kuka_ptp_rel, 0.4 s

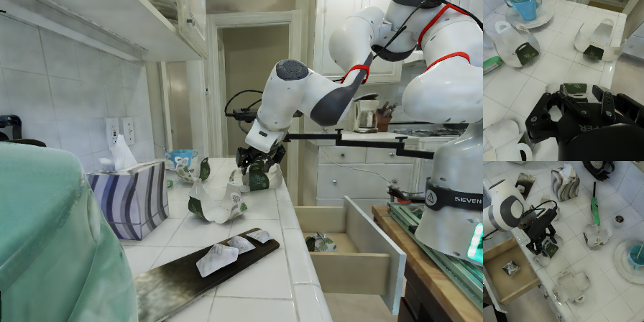R joints -102 47 94 -148 -101 109 -58, 468 -165 262, 27 -56 -79, -91 -42 -1, 73. Camera 428 550 450, 11 -97 -21, -99 -11 -2

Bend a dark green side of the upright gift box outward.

PTP_REL {A1 -0.25, A2 -0.15, A3 0.23, A4 -0.10, A5 0.13, A6 0.22, A7 0.35}
GRIP(37.8)
